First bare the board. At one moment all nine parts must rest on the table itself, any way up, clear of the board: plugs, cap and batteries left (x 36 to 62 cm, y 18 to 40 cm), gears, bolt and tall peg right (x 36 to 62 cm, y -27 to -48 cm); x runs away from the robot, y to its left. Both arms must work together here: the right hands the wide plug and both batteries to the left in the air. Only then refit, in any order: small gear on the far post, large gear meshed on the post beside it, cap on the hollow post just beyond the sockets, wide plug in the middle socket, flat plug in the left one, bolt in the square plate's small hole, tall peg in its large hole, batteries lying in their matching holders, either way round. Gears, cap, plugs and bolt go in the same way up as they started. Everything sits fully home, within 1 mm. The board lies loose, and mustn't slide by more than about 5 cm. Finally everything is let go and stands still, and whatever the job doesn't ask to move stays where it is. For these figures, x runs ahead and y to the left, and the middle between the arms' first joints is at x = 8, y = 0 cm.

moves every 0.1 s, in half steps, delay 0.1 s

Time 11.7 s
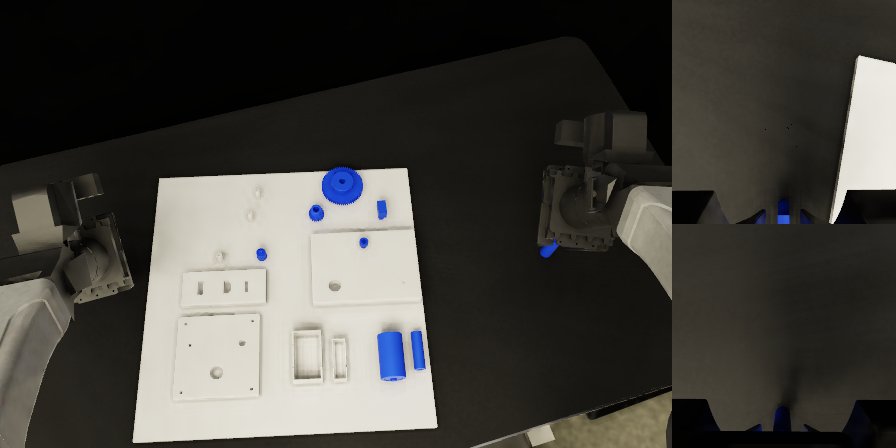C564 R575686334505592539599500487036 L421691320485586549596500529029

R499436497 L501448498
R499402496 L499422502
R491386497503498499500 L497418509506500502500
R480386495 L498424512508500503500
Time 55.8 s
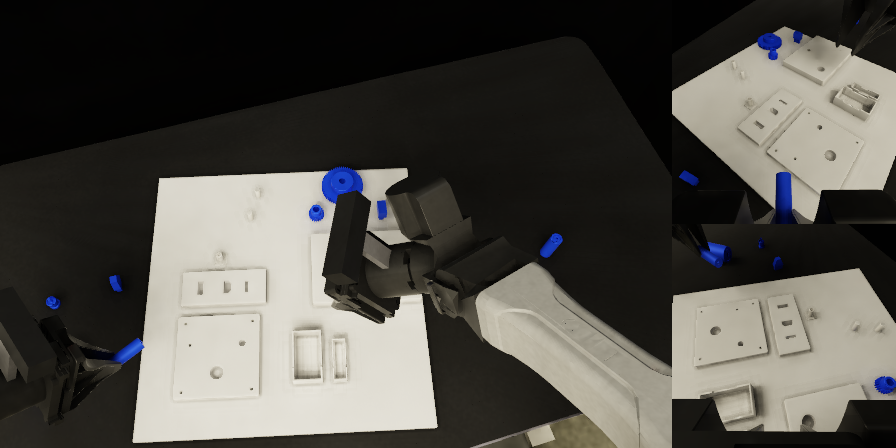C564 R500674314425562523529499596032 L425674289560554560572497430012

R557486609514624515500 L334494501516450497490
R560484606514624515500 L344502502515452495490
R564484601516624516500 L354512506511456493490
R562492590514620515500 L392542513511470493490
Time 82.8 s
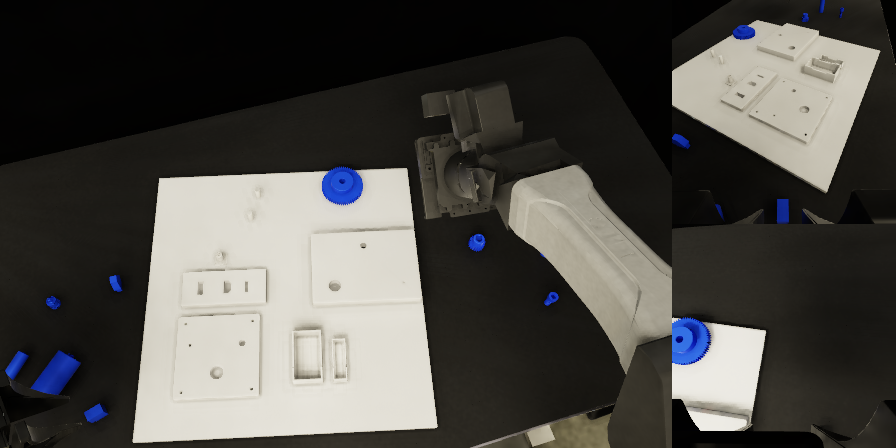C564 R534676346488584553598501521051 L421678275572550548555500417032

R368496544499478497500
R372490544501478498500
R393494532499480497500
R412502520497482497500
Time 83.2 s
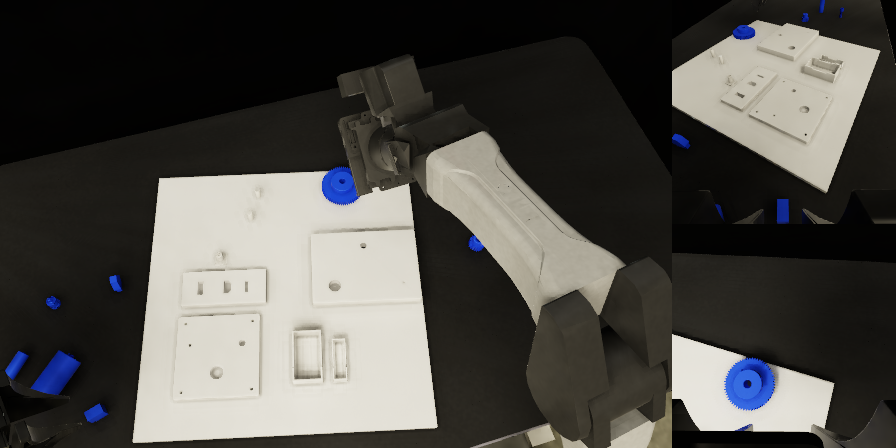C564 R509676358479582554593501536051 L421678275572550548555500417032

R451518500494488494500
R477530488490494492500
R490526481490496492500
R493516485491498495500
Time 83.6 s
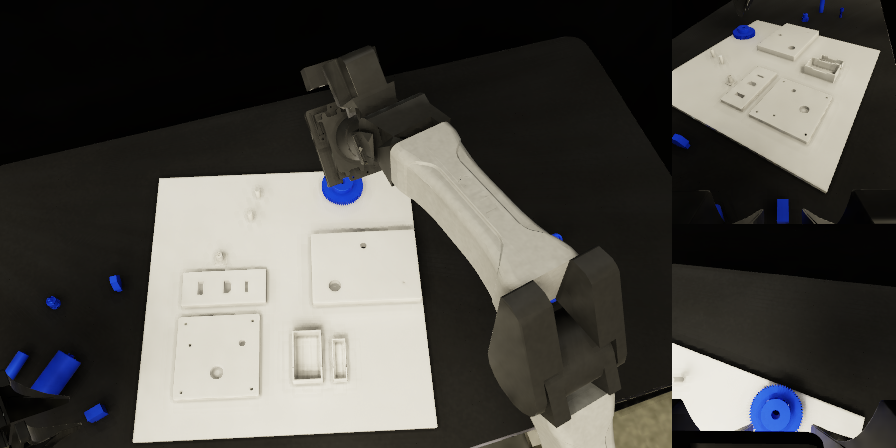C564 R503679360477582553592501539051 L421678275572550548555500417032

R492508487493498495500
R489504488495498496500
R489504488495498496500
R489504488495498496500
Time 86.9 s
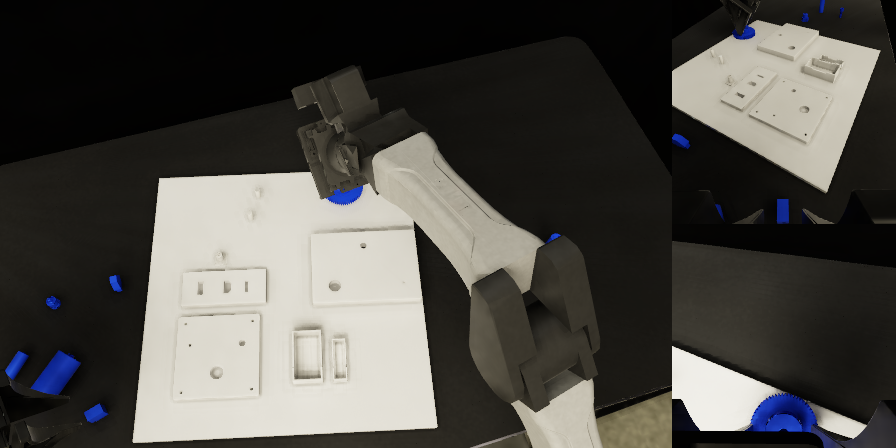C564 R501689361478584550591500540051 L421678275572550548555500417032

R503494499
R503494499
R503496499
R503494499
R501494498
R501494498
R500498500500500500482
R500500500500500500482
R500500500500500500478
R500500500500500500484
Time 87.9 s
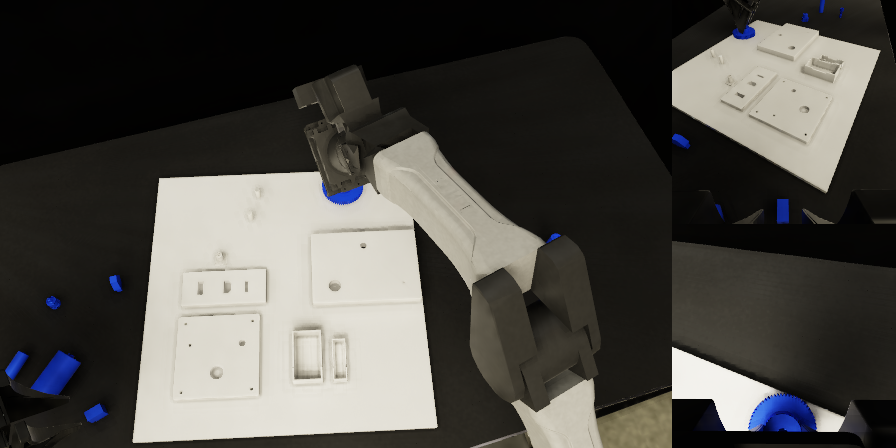C564 R501689361478584550591500541032 L421678275572550548555500417032

R500500500500500500485
R498500499500500500486
R498500499500500500487
R500500500500500500486
R500488500
R500474500
R502440501
R503408499
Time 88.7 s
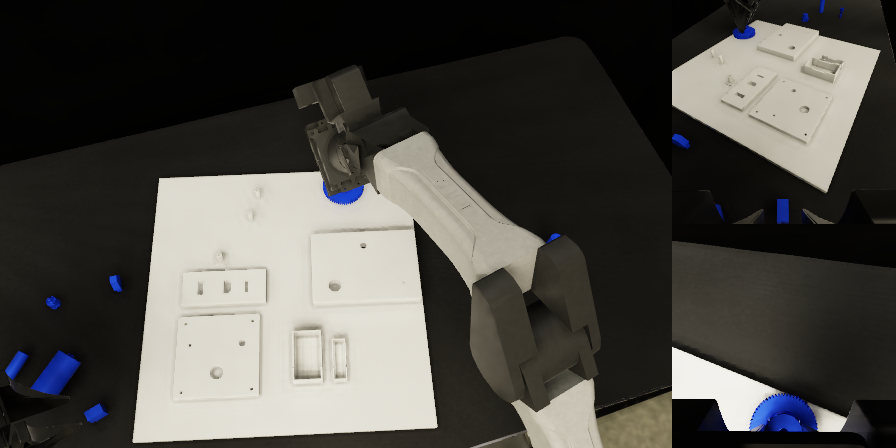C564 R501688360478584549591500541030 L421678275572550548555500417032

R527396501504506501490
R554410498502510501490
R609448481494518498490
R646468477494524498490
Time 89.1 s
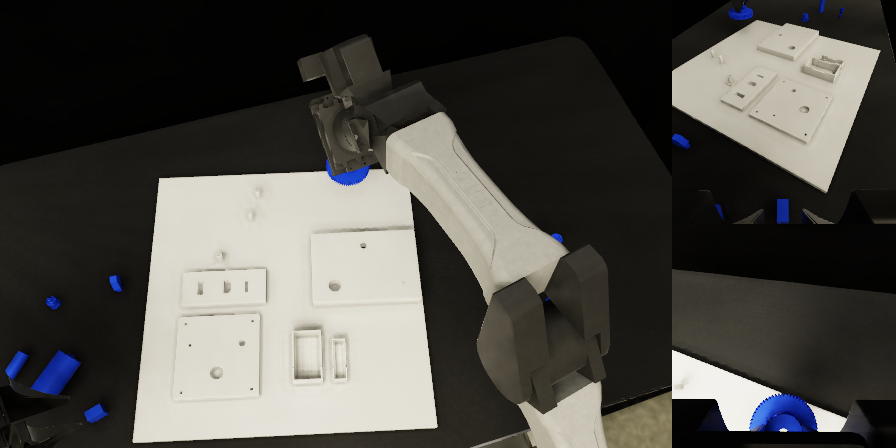C564 R505676362478582552592500538030 L421678275572550548555500417032

R668480475496530499490
R667478491504530501490
R638476506511526504490
R614478513516520503490
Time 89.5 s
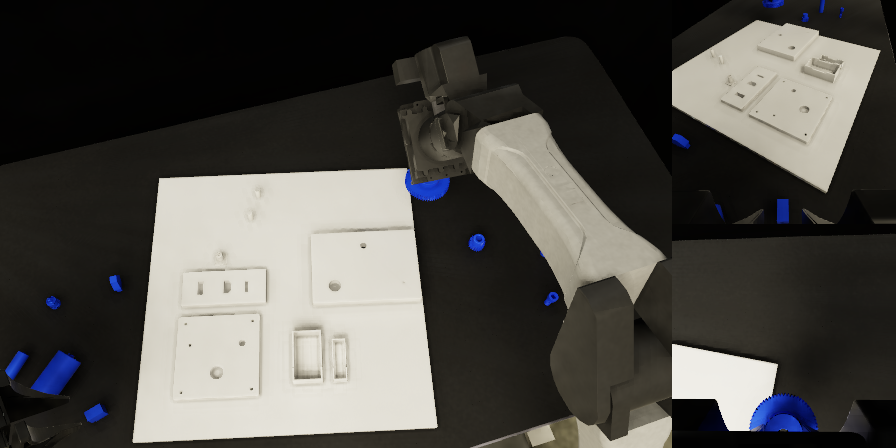C564 R535677356491587548598499521030 L421678275572550548555500417032

R569508516516512503490
R534540516516504503490
R505556521513500505490
R492556523513498505490
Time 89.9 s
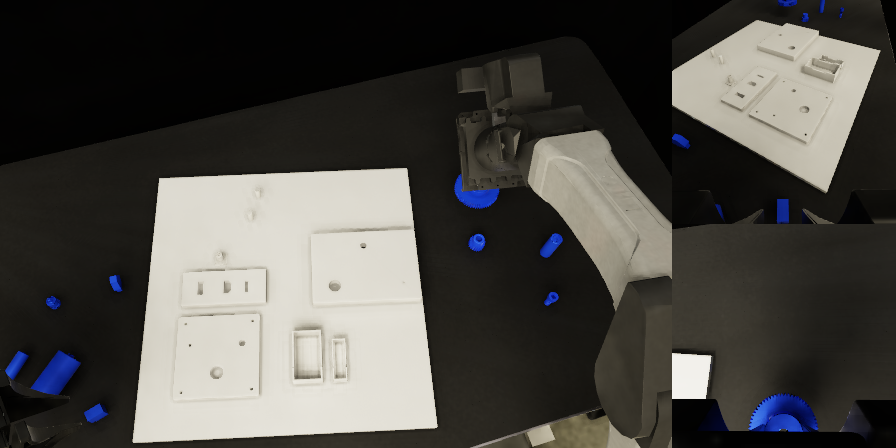C564 R550685354496587549599498511030 L421678275572550548555500417032

R482532532515496505490
R482524532515496505490
R484518526511496504490
R485516518505496504490
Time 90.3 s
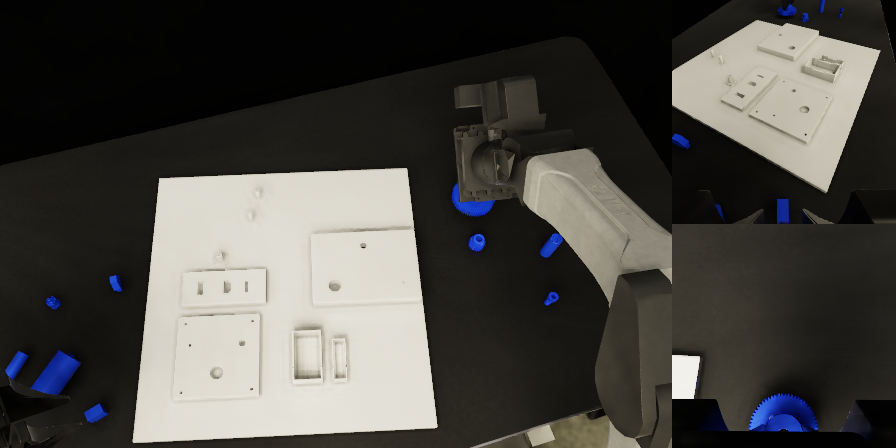C564 R550688356495584554599498511030 L421678275572550548555500417032

R486514514
R485514512
R485514512
R485514512
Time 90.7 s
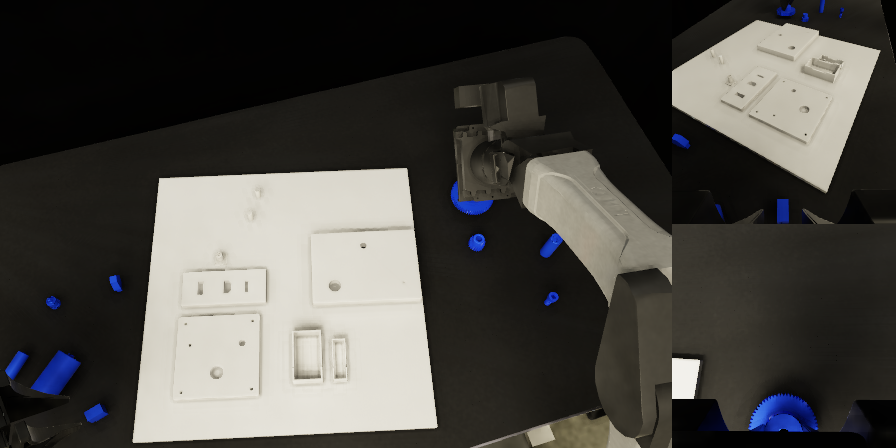C564 R550688356495584554599499511030 L421678275572550548555500417032

R488514511
R491510507
R494502506
R495492509
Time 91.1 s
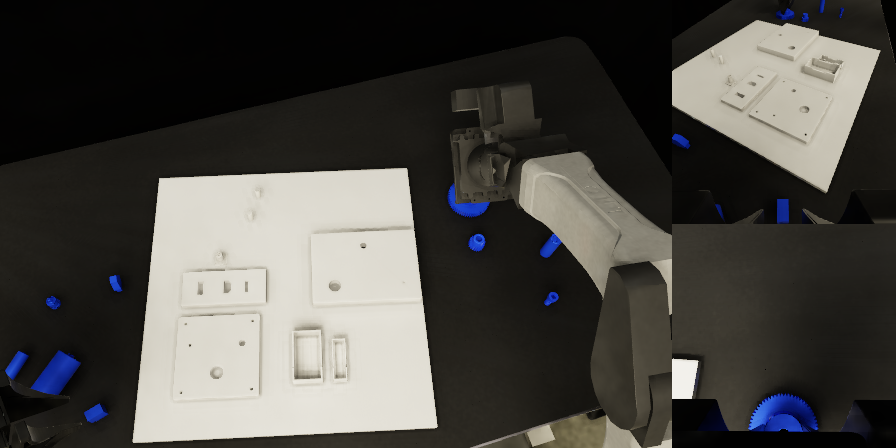C564 R549691357494584553599500512030 L421678275572550548555500417032

R497492508
R497492508
R500494506
R501496504
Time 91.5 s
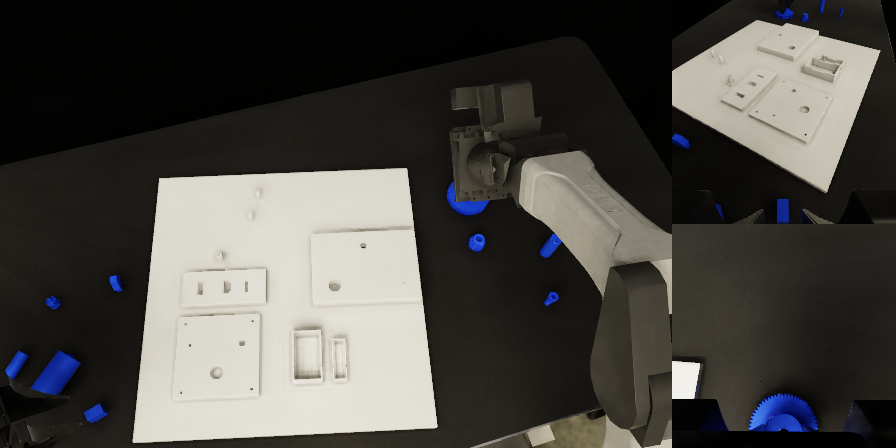C564 R549690358493584554599500512030 L421678275572550548555500417032

hold
hold
hold
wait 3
R500502500 L497486503497498501513
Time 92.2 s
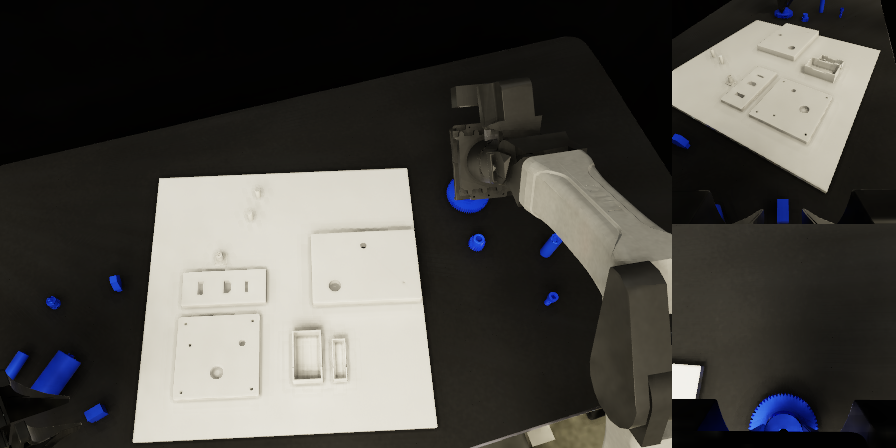C564 R549690358493584554599500512030 L421678275572550548555500417032

R502506501 L494472504497496503513
R500508500 L466472518485482514506
R496508501 L438472531474468525500
R496506499 L403478546458450540500
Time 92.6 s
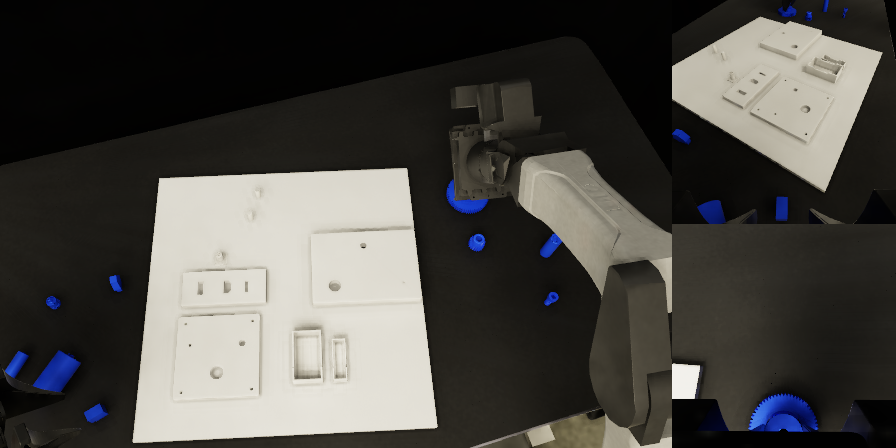C564 R549690358493584554599500512030 L420677275569553548559497419044

R498506499 L379486559448438550500
R500502500501500498522 L371494558443430552500
R500500500501500498522 L371500554442424550500
R499500497501500498517 L390540535449432537500
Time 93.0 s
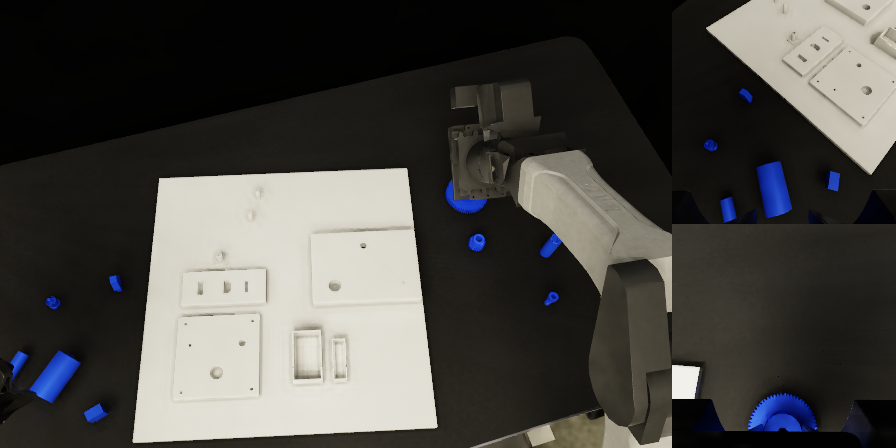C564 R549690358493584554599500512054 L402671286536580548580500440044

R499498497 L413574518452442528500
R499484496 L447584500465460515500
R499468496 L466570499478474509500
R501430492 L480540503489486507500
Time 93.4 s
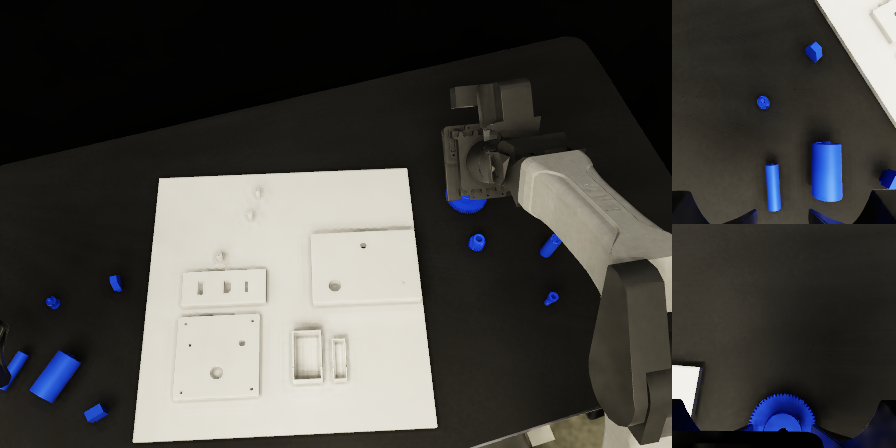C564 R548690359493583555599500512051 L392681287518591538591500458044

R501396485 L490526505494492504500
R508376471496502499481 L497526501494494500500
R515368459494504498481 L502528501494496500500
R533392418490506499494 L504528499492496497500
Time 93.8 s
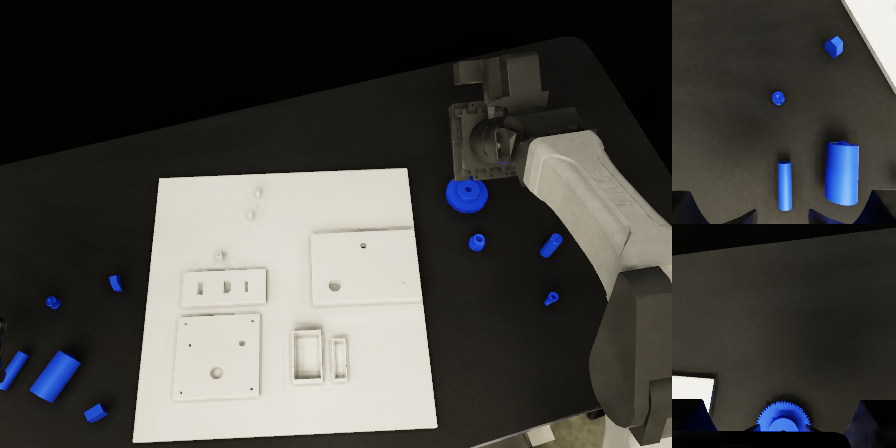C564 R548677361493582556599500513025 L390681288514591539592503460044

R551422386485510499507 L505528498492498497500
R569458346477514498500 L505524498492498497500
R589490321471518498500 L505518498
R597508309468520499500 L503510499
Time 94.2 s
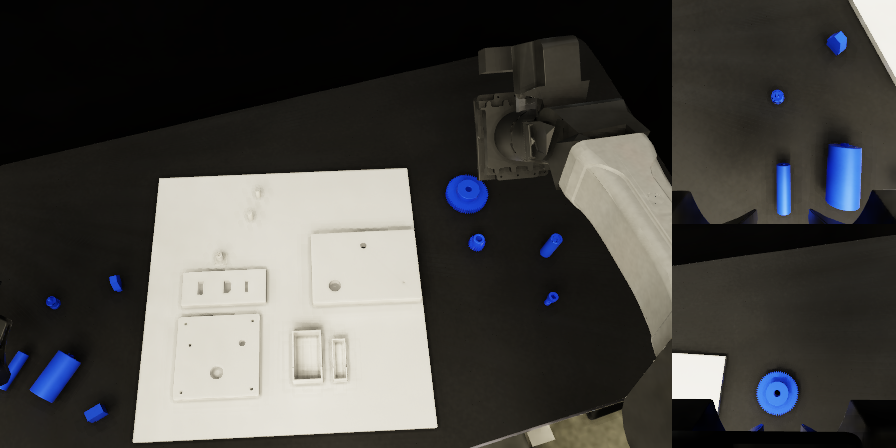C564 R555666347495584554600500508033 L391684288515592537592501461044

R593508310468520499500
R577516330475516500500
R563526351478514501500
R541558385483508500500
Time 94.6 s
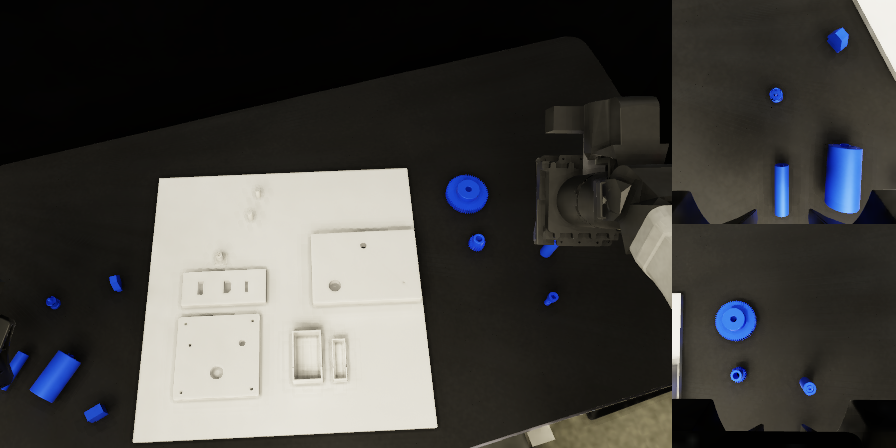C564 R569668324501589545600500498033 L391684288515592536592500462044

R526582414485504501500
R510576448491502501500
R504552476
R503520497506500500500
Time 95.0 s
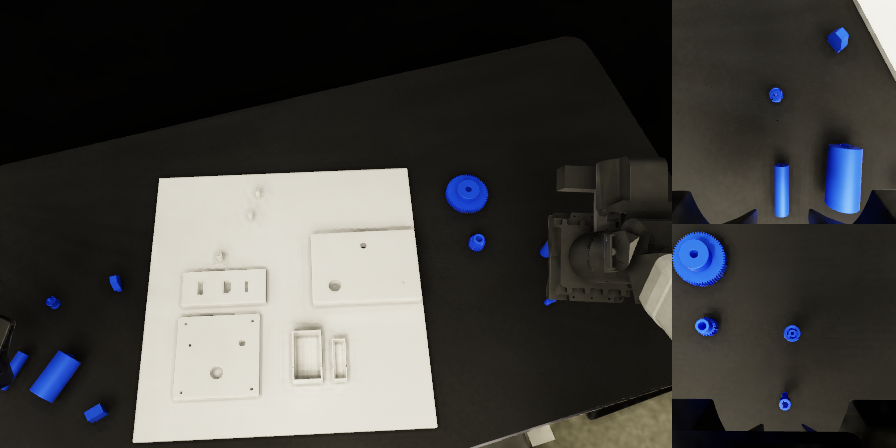C564 R572679313502593536600499496033 L391684288515592536592500462044

R504510499506500500500
R505508493
R503510486
R502510482
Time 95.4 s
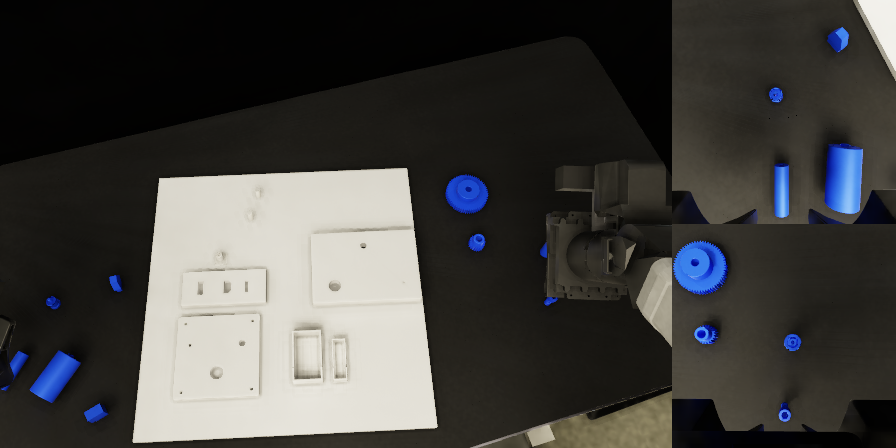C564 R572680315502592540600499497033 L391684288515592536592500462044

R503510480
R503508480
R502502488
R502494494
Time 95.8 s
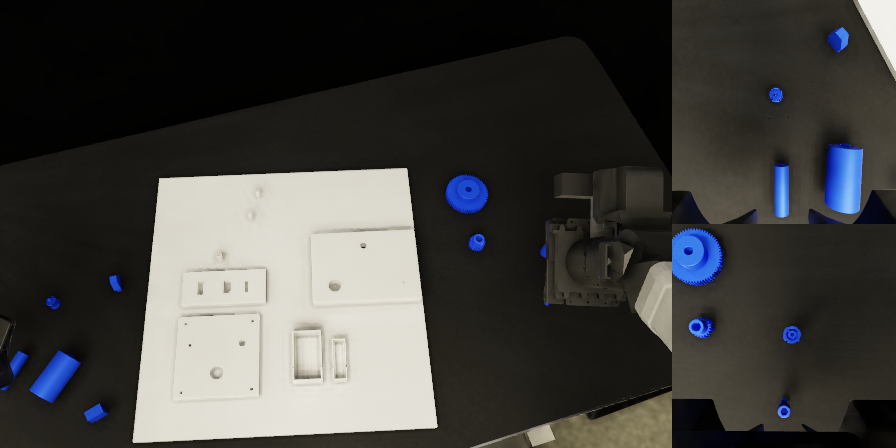C564 R573682313502593537600499496033 L391684288515592536592500462044

R500490500
R500492500
hold
hold
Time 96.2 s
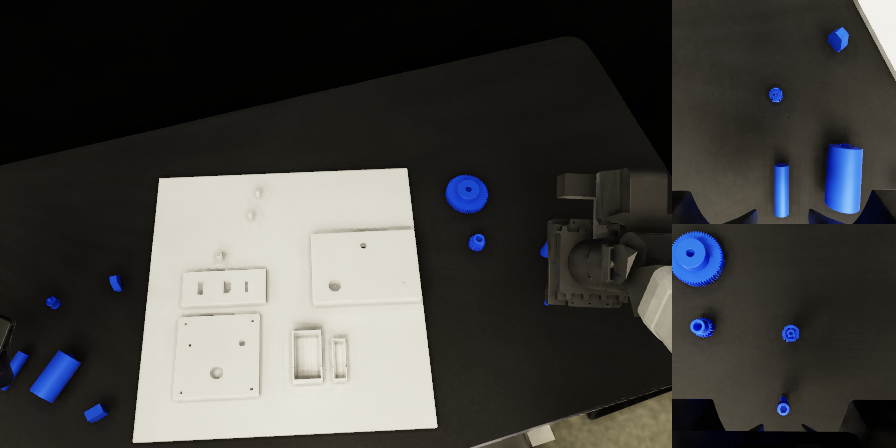C564 R573681313502592539600500496033 L391684288515592536592500462044

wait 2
R501512503 L501510504
R500520506 L503520510
R501534509 L505530510
R502544513 L505534510
R502548513 L505534504
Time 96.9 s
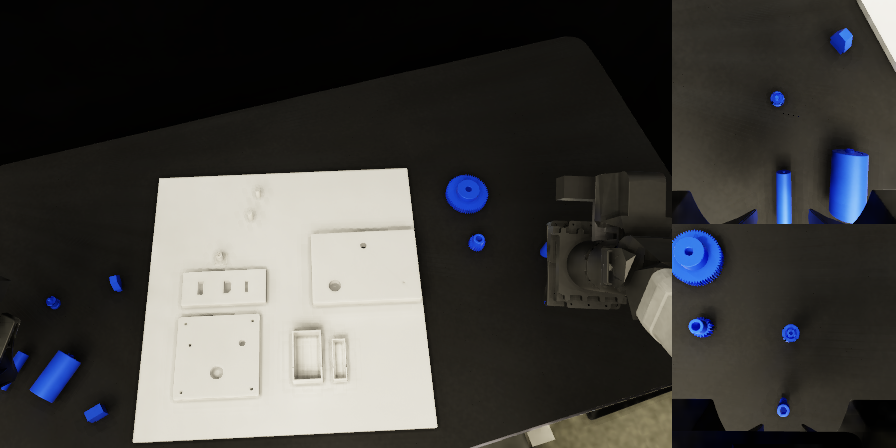C564 R573682313502592540600500496033 L391687289515592536592501461044

R502548513 L503530503
R500534511 L501524503
R500524511 L501520503
R501518509 L502514501
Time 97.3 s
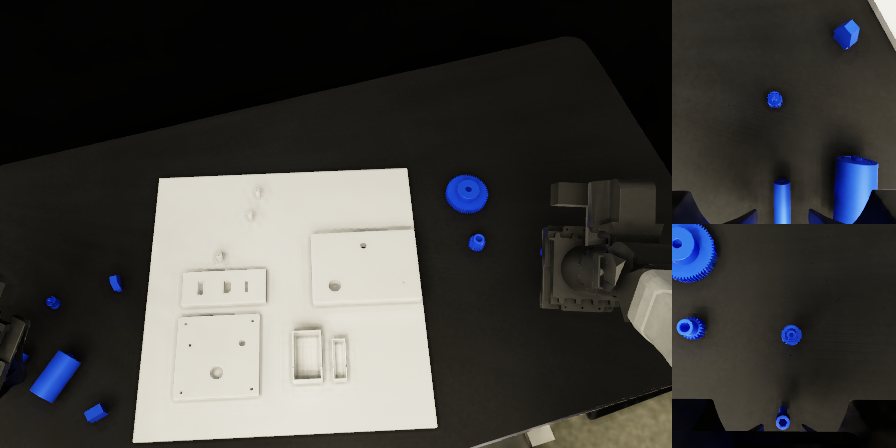C564 R573687314502592540600500496033 L391691290515592536592501461044

R500518506 L503510499
R499518502 L503506497
R499520502 L503506497
R500516500 L503506497
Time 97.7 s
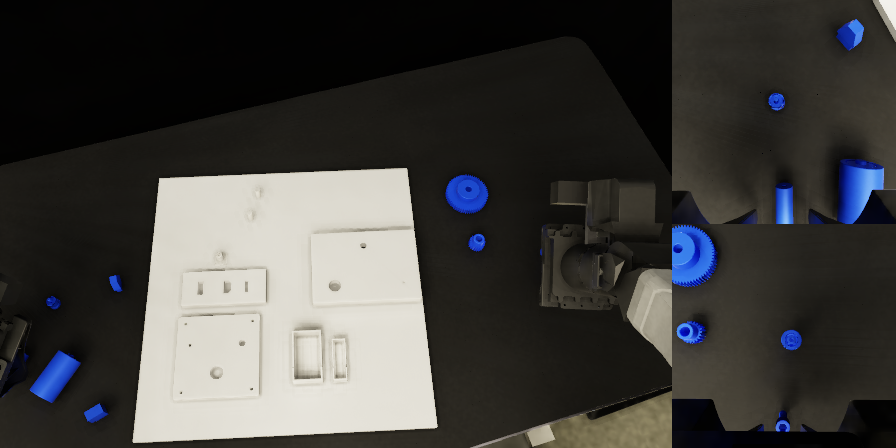C564 R573687314502592540600500496033 L391691290515592537592501461044

R500510500 L504506495
L504506495
L503504497
hold
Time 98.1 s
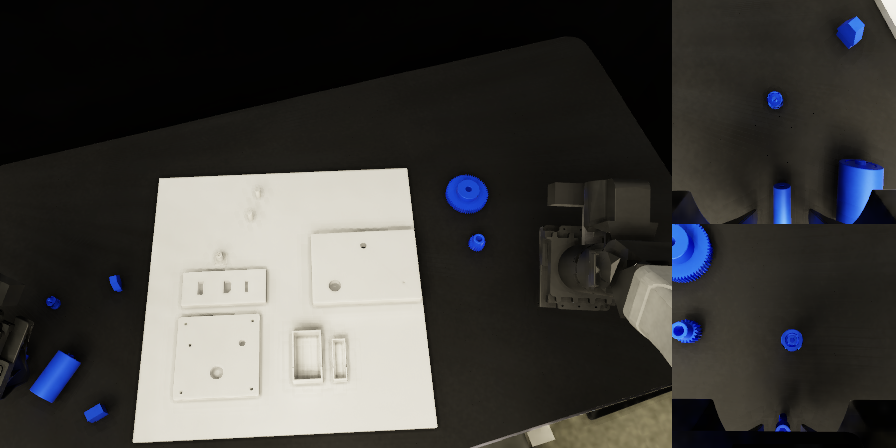C564 R573689314502592539600500496033 L392692290515592536592500461044

hold
hold
R500500500500500500482 L500500500500500500473
R500500500500500500482 L500500500500500500473
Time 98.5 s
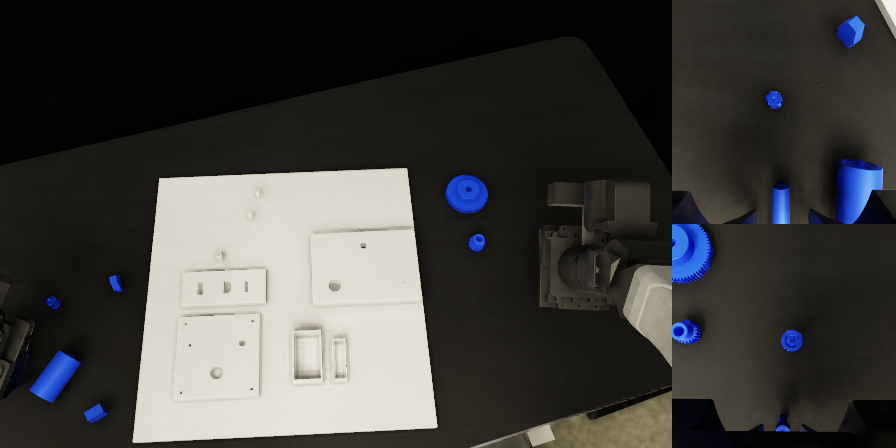C564 R573689315502592539600500496020 L392692290515592536592500462032

R500500500500500500480 L500500500500500500469
R500500500500500500488 L500500500500500500488
R500500500500500500491 L500500500500500500489
R500500500500500500491 L500500500500500500489
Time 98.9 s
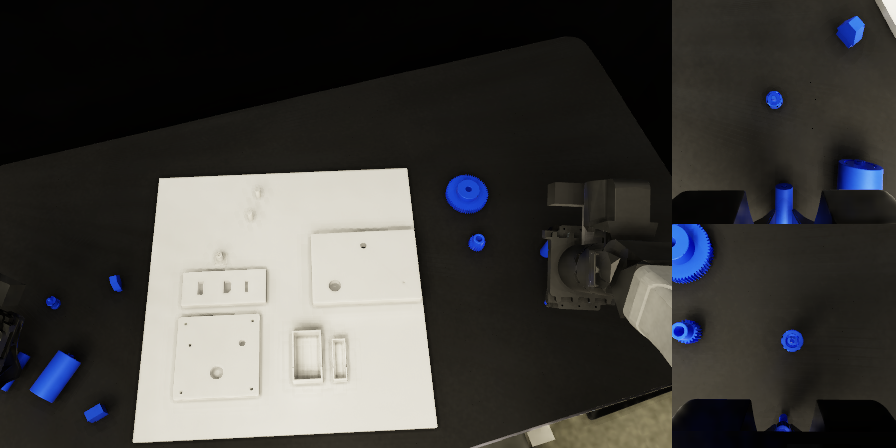C564 R573689315502592539600500496010 L392692290515592536592500462012

R500500500500500500491 L500500500500500500489
hold
L500488500
L500474500
L500438500
L503400499
L523382502504498501490
L549380498504494499490
L605406491505488498490
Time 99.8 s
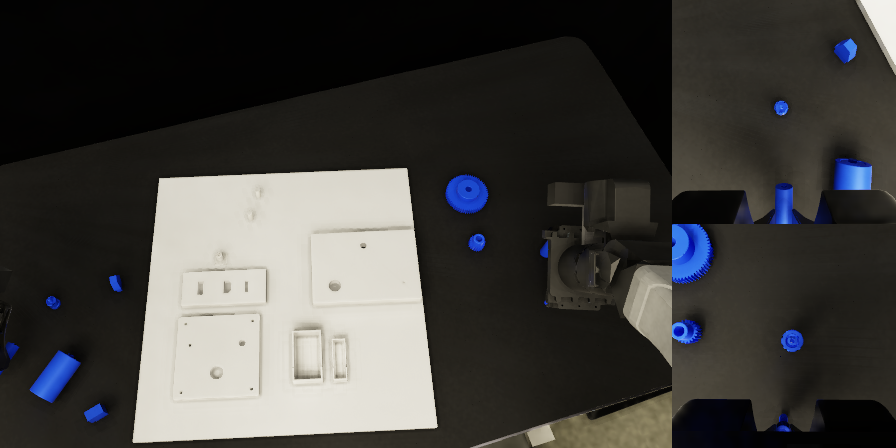C564 R573689315502592539600500496010 L392684291514592536593501462012

L642424495510484497490
L667444495512478496490
L667458508518474498490
L657464519522468499490
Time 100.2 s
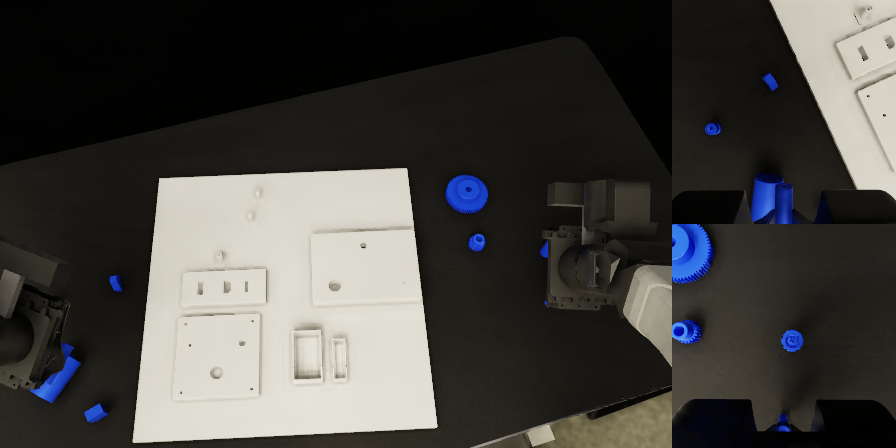C564 R573689315502592539600500496010 L417678289516592536594498465012

L650464526525464500490
L649460529527462501490
L651460530528460499490
L651460528529460497490
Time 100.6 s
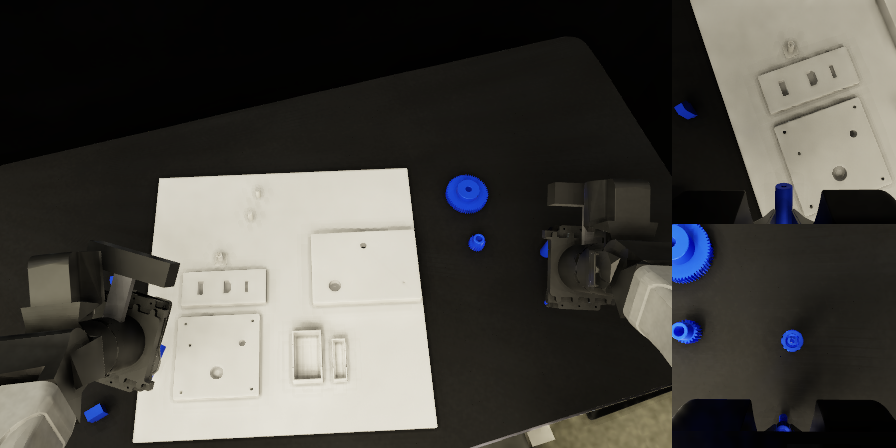C564 R573689315502592539600500496010 L449678290511590541597500475012

L650462526527458495490
L651464524525458494490
L651464524525458494490
L644466525524458493490
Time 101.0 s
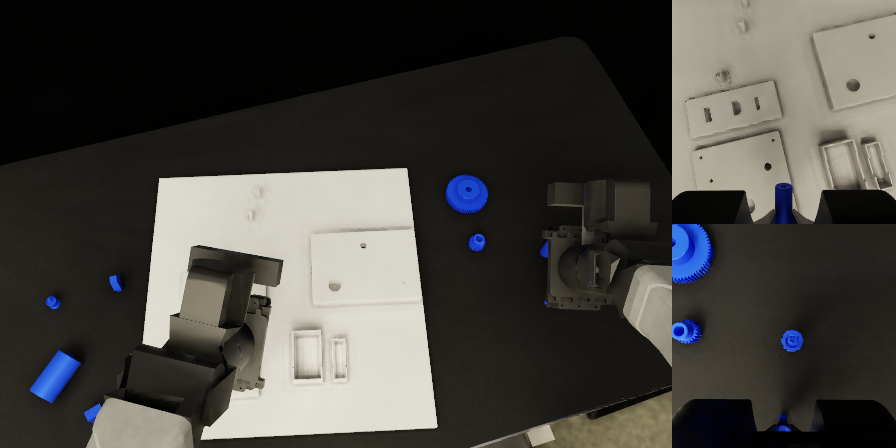C564 R573689315502592539600500496010 L477677290505587549599502486012

L637468534522460493490
L604484535520464492490
L575500529517468493490
L532526522512476496490
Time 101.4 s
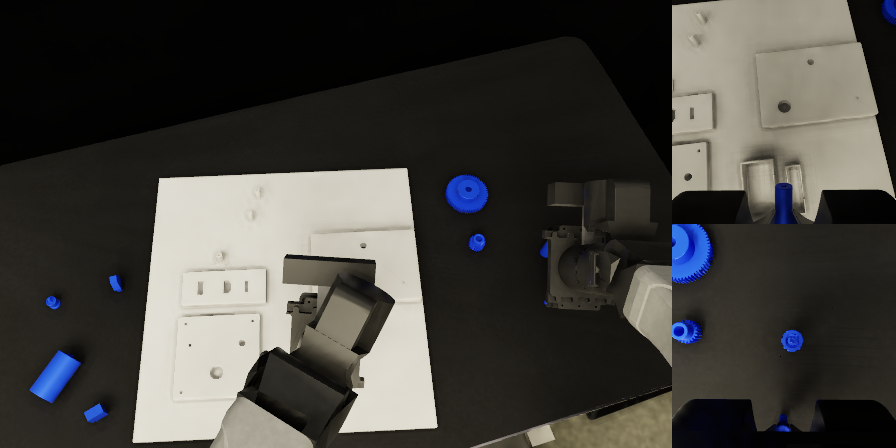C564 R573689315502592539600500496010 L499678291500584555600502497012

L511540523510482497490
L500534523510488497490
L497530516508492496490
L495514513505494498490
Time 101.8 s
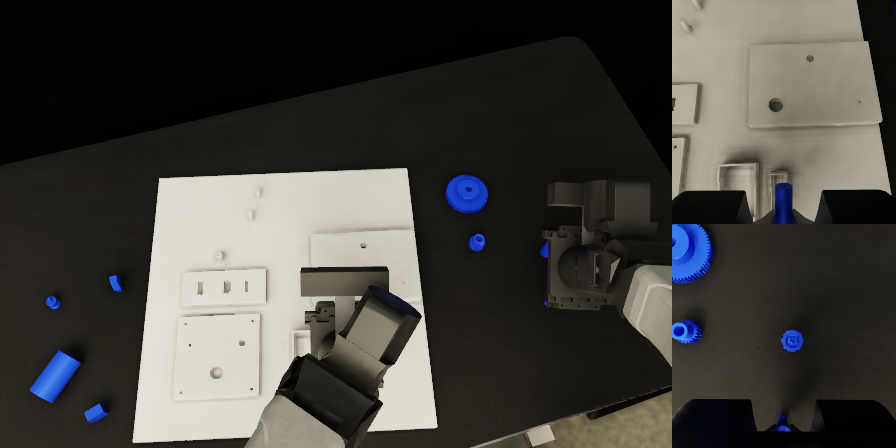C564 R573689315502592539600500496010 L500685293496583556600502504012

L497502514506496496490
L497494514505498498490
L497494509
L495496507
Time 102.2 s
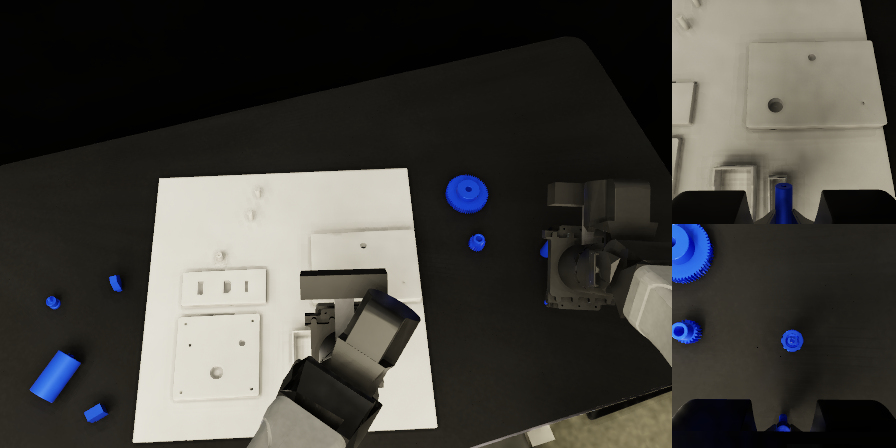C564 R573689315502592539600500496010 L501686294497582558600501504012

L494496506
L494496504
L494498504
L495498502
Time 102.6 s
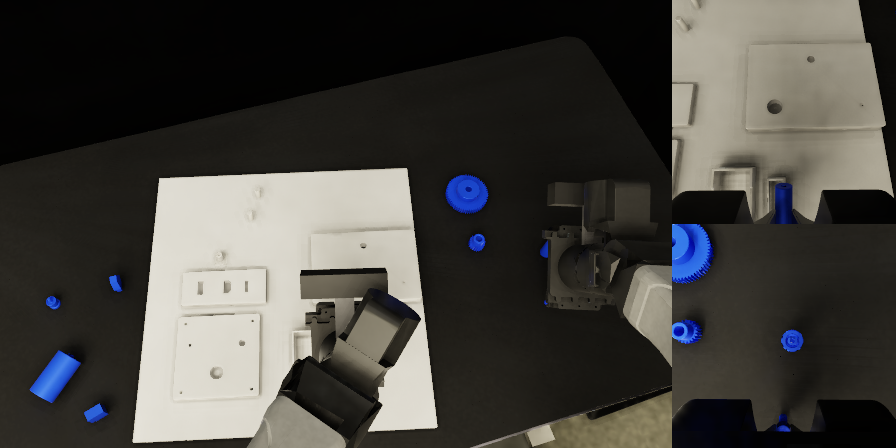C564 R573689315502592539600500496010 L501686294497581558600500505012

L495498502
L496498501
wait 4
L498504499
L496508501501500498490
L494512500
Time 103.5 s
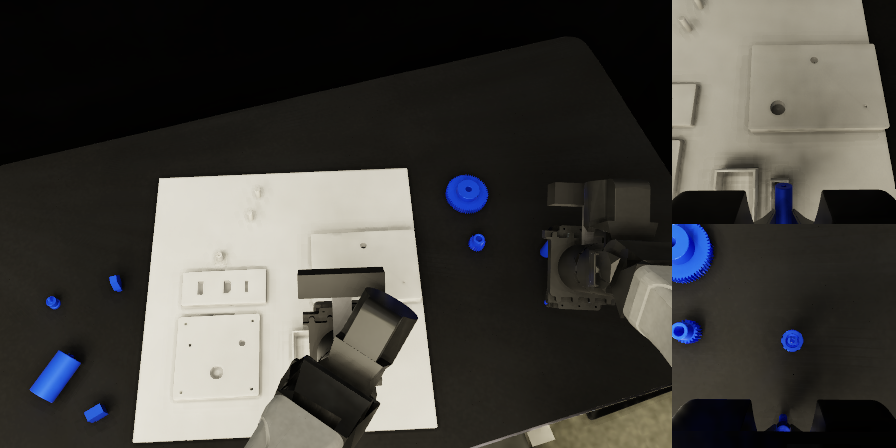C564 R573689315502592539600500496010 L500687294496581558600501505012

L495510502
L501504504
hold
hold
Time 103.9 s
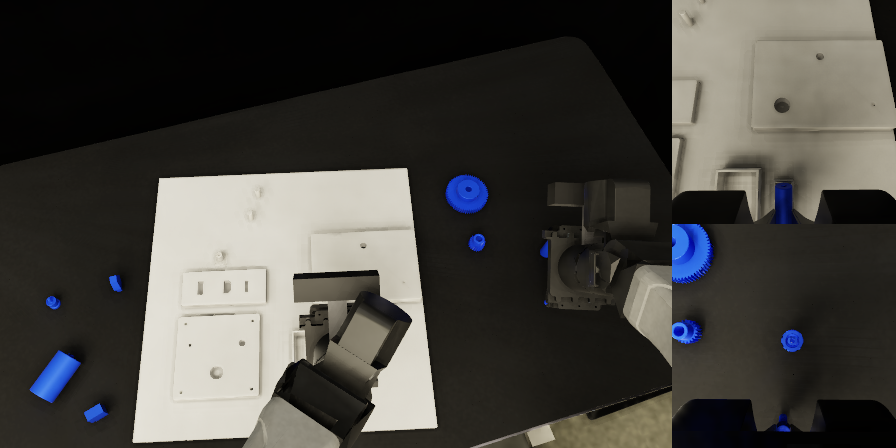C564 R573689315502592539600500496010 L499688294496581558600500506012

hold
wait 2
L502500494
L502498488
L502500482
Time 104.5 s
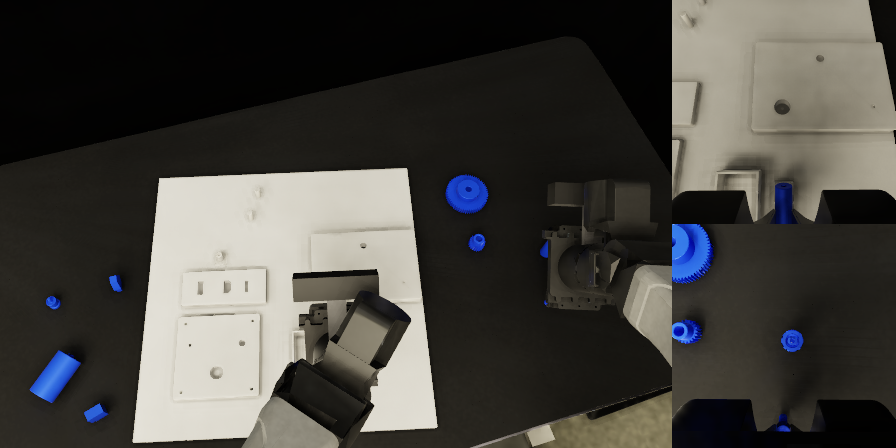C564 R573689315502592539600500496010 L499688294497581559600500506012

L500498475
L499496478492500499490
L496496482483500500490
L496498482477500500490
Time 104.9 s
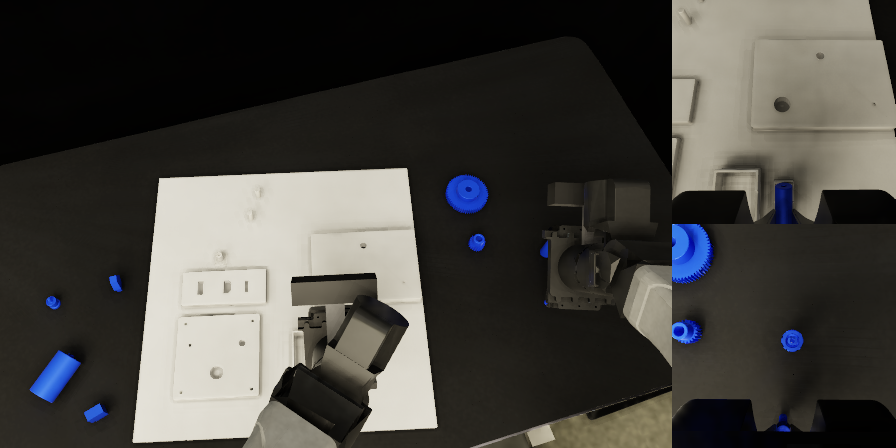C564 R573689315502592539600500496010 L499689294498581559600499506012

L498498482470500500490
L497506484468500501490
L498512482466500501490
L499512478466502501490
